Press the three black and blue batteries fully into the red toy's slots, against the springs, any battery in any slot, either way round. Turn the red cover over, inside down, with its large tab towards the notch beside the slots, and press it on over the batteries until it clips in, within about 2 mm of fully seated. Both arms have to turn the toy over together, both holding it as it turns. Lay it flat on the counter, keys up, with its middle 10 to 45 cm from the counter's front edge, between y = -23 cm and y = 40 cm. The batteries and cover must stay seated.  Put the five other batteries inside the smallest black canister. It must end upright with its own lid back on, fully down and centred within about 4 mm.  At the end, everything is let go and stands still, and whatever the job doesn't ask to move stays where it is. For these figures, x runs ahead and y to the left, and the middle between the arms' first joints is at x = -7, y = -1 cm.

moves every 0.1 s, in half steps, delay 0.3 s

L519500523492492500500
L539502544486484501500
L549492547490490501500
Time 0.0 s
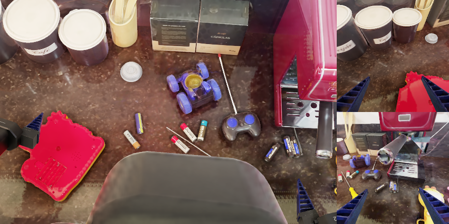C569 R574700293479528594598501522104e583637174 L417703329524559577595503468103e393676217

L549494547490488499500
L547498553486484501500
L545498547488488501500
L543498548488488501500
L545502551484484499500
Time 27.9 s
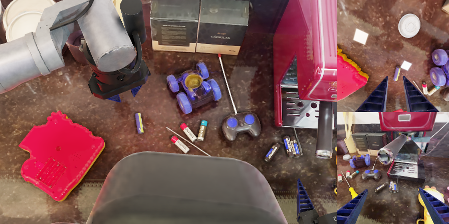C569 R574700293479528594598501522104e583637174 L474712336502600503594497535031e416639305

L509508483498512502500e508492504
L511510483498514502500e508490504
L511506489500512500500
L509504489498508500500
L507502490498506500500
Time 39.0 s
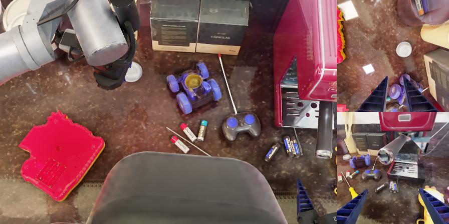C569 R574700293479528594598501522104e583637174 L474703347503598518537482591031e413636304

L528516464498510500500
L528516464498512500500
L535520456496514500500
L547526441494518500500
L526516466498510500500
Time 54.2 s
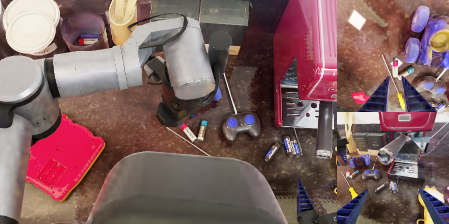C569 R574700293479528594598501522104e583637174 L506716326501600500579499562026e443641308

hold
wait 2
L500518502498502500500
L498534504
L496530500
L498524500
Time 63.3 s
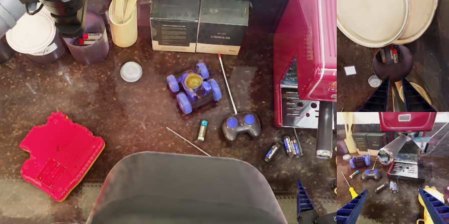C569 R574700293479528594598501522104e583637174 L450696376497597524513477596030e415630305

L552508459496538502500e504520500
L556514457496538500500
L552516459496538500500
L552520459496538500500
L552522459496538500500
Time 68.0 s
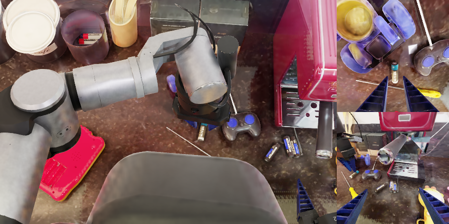C569 R574700293479528594598501522104e583637174 L517726325512599497597487479031e450648306

L502514498
L500512498
L500510498
L500508498500500500469
L500504498500500500469
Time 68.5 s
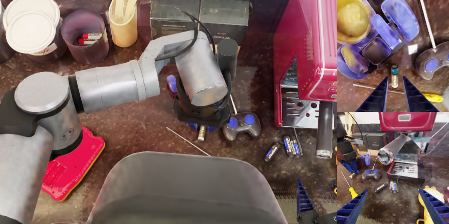C569 R574700293479528594598501522104e583637174 L517728325512599497597487479031e450650305

L500502498500500500483
L500502498500500500488
L500502498500500500488
L498502498500500500488
hold
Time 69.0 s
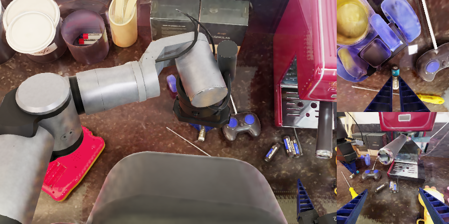C569 R574700293479528594598501522104e583637174 L517729325512599497597487479013e450650305

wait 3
L494464500
L488426503
L485416517502492498490
L477432521502484498490
L464452528502476500490
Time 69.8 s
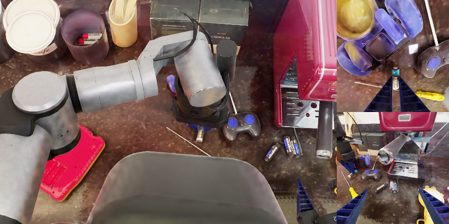C569 R574700293479528594598501522104e583637174 L516723325512599497597488479013e448648306

L460464534504470498490
L454474539504466498490
L450478541504464498490
L450478541504464498490
L450478541504464498490
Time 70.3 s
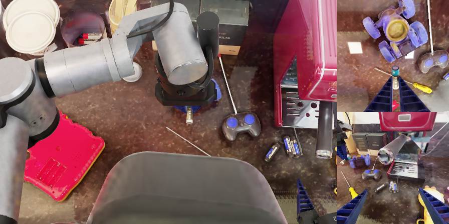C569 R574700293479528594598501522104e583637174 L506711333513599502599487503013e438642308

L450478539504464498490
L448478539504464498490
L448478541504464498490
L450480541502464498490
L450478541502464498490
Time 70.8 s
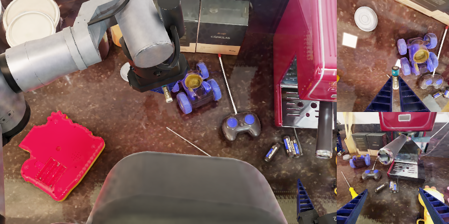C569 R574700293479528594598501522104e583637174 L492707343512599509592485536013e427639308

L448478541504462498490
L446478543504462498490
L448480541504462498490
L448478543504462498490
L446478543504464498490
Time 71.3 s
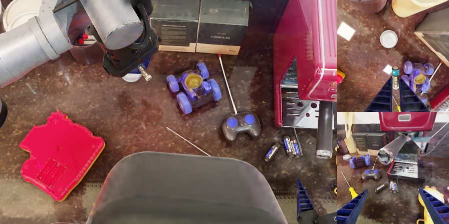C569 R574700293479528594598501522104e583637174 L479702353510598515575483564013e419637306

L446480543504462500490
L446480543502462500490
L448480543504462498490
L446482543504462498490
L448488543504462498490
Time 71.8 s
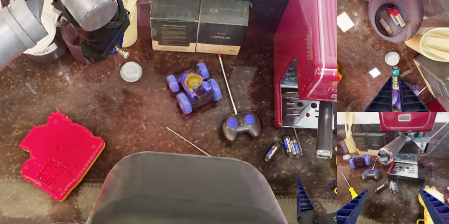C569 R574700293479528594598501522104e583637174 L465698364504598520548481585013e415634305

L448490543504462498490
L450496543504464498490
L454500543504466498490
L468516534504476498490
L478530527502484498490
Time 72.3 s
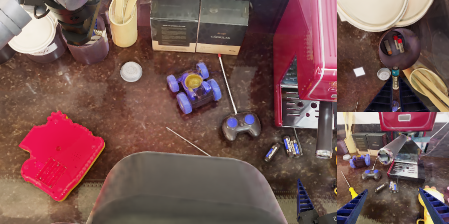C569 R574700293479528594598501522104e583637174 L451697374498597523516478596013e415633305

L487548519500492500490
L493558518
L497556514
L497546512
L497536510
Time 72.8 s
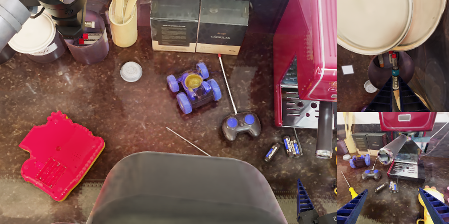C569 R574700293479528594598501522104e583637174 L446706381495597524504476597013e418636306

L498520506
L498516504
L500518506
L498520504
L498514506
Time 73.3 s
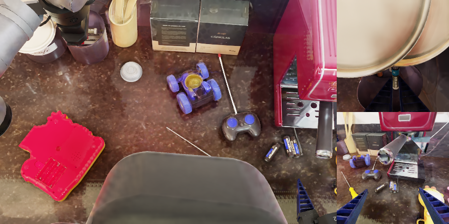C569 R574700293479528594598501522104e583637174 L445714383495597524504476597013e421640306

L500510506
L500508504
L500506504
L500508504
L500510504
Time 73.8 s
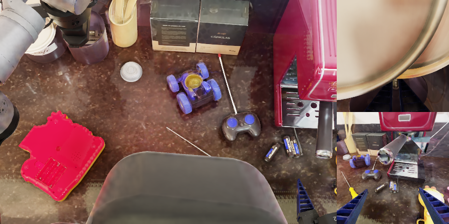C569 R574700293479528594598501522104e583637174 L445718384495597524504476597013e424642307

L498506502
L500502502500498500514
L500498502500500498509
L502496502502500498506
L502494504
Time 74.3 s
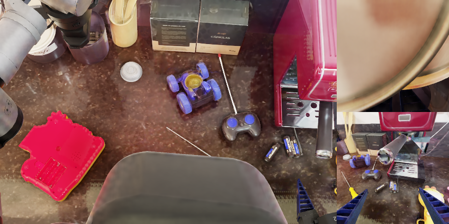C569 R574700293479528594598501522104e583637174 L445721384495597524503476597015e425643307

L504498502
L502498502
hold
hold
hold
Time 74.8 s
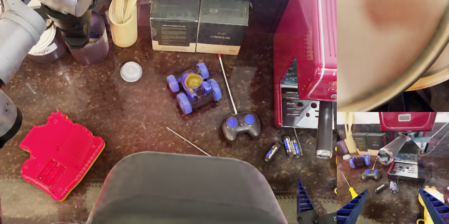C569 R574700293479528594598501522104e583637174 L445720385496597524503476597022e423642306

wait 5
L503454488
L505408476
L506386474502508504500
L508392469502516506500
L503432476502522508500
L495468482505526512500
L491492481503528514500
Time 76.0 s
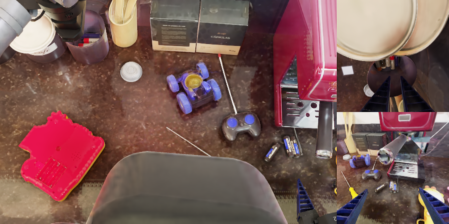C569 R574700293479528594598501522104e583637174 L445700379495597525507476597022e415636305

L489496481503528514500
L487500481503532514500
L487502481503534516500
L485504481505534516500e475508487
L489502481505536516500e473508486
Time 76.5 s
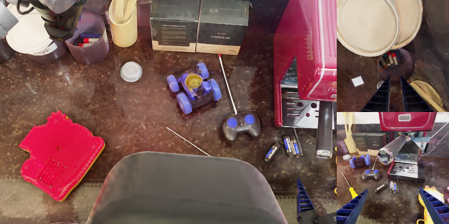C569 R574700293479528594598501522104e583637174 L444695375492595530535474590022e408632303

L487500479503536516500
L489498481503536516500
L487500481505536518540
L487500479505536518540
L487498479503536516540
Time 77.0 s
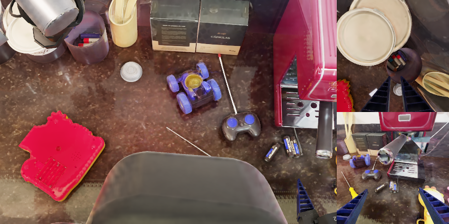C569 R574700293479528594598501522104e583637174 L440694370489592537565478573022e401631299

L487498481503536516540
L487496481505536516536
L487496479505536516520
L487496481505532516506
L491498485503528512500e481502481
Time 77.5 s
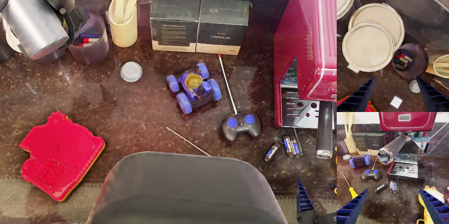C569 R574700293479528594598501522104e583637174 L437693366490589545588486546097e394629294

L493500486501522510500e485504485
L496500492500510506500
L496500494502510504500
L494500492502514506500
L491498490502516508500
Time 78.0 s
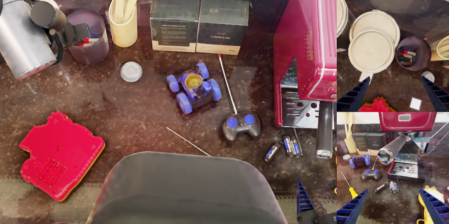C569 R574700293479528594598501522104e583637174 L435692362492586550596494526103e389628289

L495498490502516508500
L494500492500512506500
L496502496498506504500
L498502498
hold
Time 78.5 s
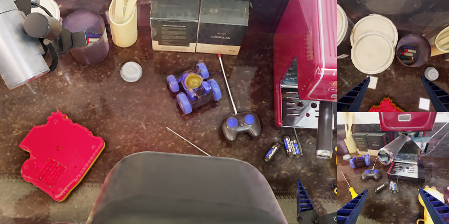C569 R574700293479528594598501522104e583637174 L434691361494585553599499513103e387627287

hold
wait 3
L474516504
L448532505500496500500
L448532503500494500500
L460528504
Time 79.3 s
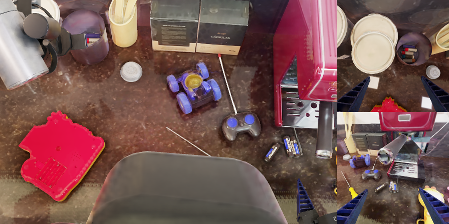C569 R574700293479528594598501522104e583637174 L433692361494585552599500511103e386627286

L462526508500498500500
L458526508500494502500
L476516505
L487512511
L493512518
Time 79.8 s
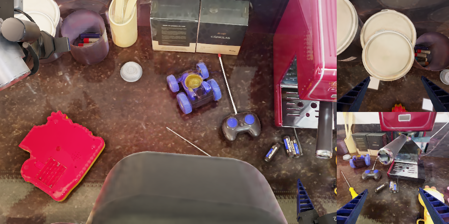C569 R574700293479528594598501522104e583637174 L422699363492585552599500515103e383627282

L495512518
L495508514
L497504510
L498502508
L501502510
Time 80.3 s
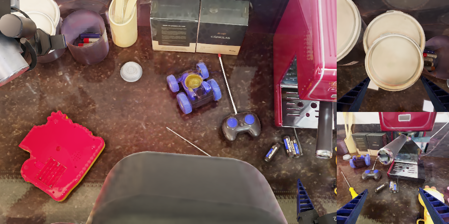C569 R574700293479528594598501522104e583637174 L420702366491585552599500516103e384629283

L499502512
L499502512
L499502510
L500502508
L500500504
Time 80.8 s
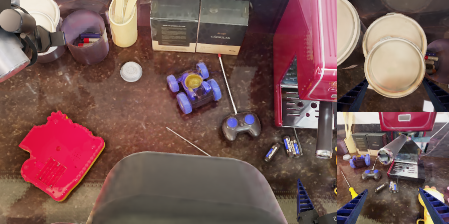C569 R574700293479528594598501522104e583637174 L419702368491585552599500516103e384630284

hold
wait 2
L500500502500500500494
L500500502500500500494
L500500500500500500488
L500500500500500500494
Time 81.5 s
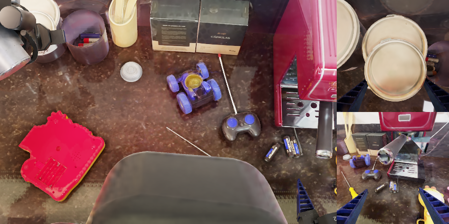C569 R574700293479528594598501522104e583637174 L419703369491585552599500516101e385630285

L500500500500500500494
L500500500500500500494
L500500500500500500504
hold
hold
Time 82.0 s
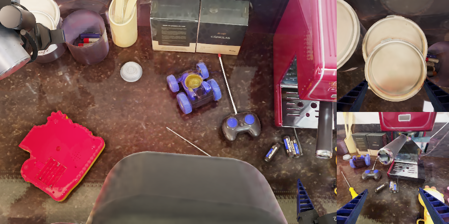C569 R574700293479528594598501522104e583637174 L419703369491585552599500516101e385630285

L502490500
L502480500
L502472500
L504472500
L534482500
L562494500
L570500500
L562498498
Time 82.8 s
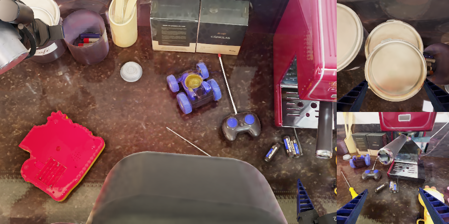C569 R574700293479528594598501522104e583637174 L421698369490585552599501517101e386629286

L566498498
L564498498
L564498498e538524528
L568498500e544526529
L564500500
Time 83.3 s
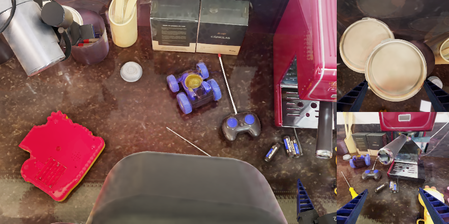C569 R574700293479528594598501522104e583637174 L439698369491585552599500516101e394633294

L528514502
L504532504
L494542502
L498538502
L498526502
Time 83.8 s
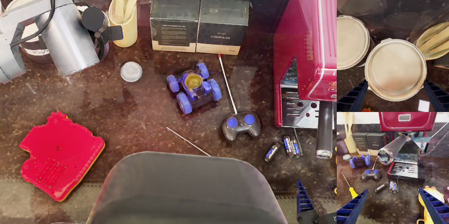C569 R574700293479528594598501522104e583637174 L450700369491585553599500516101e402637299

L494516506
L491510513
L489508515
L494506508
L494506506
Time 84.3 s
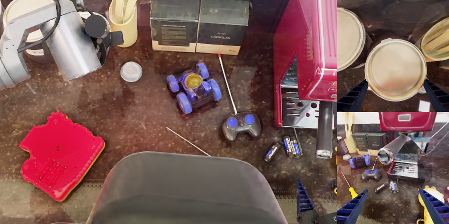C569 R574700293479528594598501522104e583637174 L449705371491585552599500516101e402640299

L496506506
L494506508
L494506508
L492506508
L494504504
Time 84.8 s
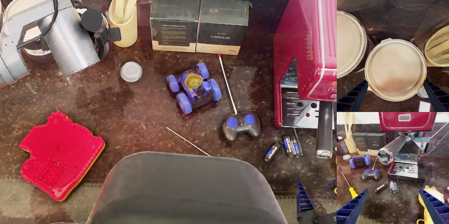C569 R574700293479528594598501522104e583637174 L448706373491585552599500516101e403640299

L498504500
hold
hold
hold
hold
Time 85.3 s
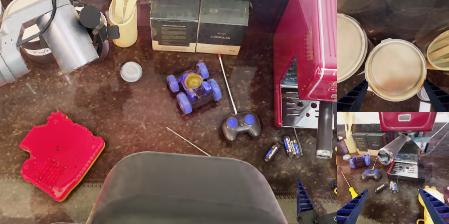C569 R574700293479528594598501522104e583637174 L447707374491585552599500516101e403640299

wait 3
L498502502
L496502504
L496502506
L496504506
L498504502
L498506500
L500506500
L500506500
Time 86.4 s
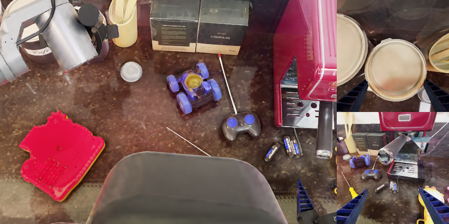C569 R574700293479528594598501522104e583637174 L446708376491585552599500516101e403641299

L500506500
L500506500
L500506500
L500506500
L498508498
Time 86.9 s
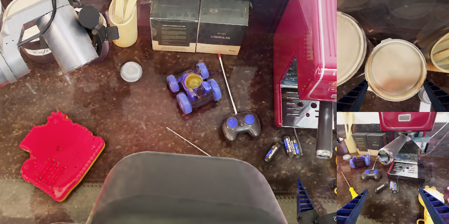C569 R574700293479528594598501522104e583637174 L446709376491585552599500516101e403641299

L500500500
hold
hold
hold
hold
